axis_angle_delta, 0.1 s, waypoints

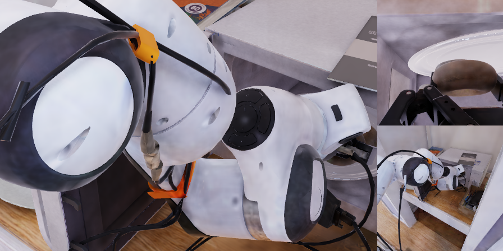R 861 -94 92, 82 -6 -57, 6 100 -1, 66. Camera 117 -334 641, 66 48 -57, 59 -81 0

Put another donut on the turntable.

position: 1.4 0.0 -1.0; rotation: 0.09 -1.00 0.05 3.5; gripper: 2.6
